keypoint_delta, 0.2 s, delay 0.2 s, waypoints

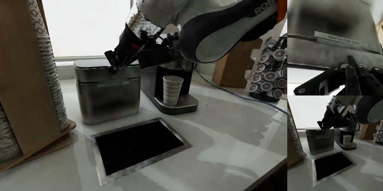R -93 114 459, -51 74 44, -66 -1 -75, 0. Camera 323, 2 40 91, 100 -4 0

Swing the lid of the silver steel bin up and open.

R497473508506503501505504501
